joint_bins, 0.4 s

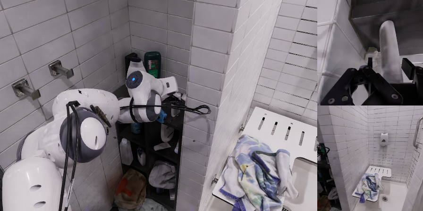R joints 23 49 -46 -92 13 169 31, 809 -244 205, 53 -48 -70, 68 73 1, 59. Camera -93 -169 915, 78 1 -63, 1 -100 0

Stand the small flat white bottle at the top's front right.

152 112 111 106 125 127 130 167
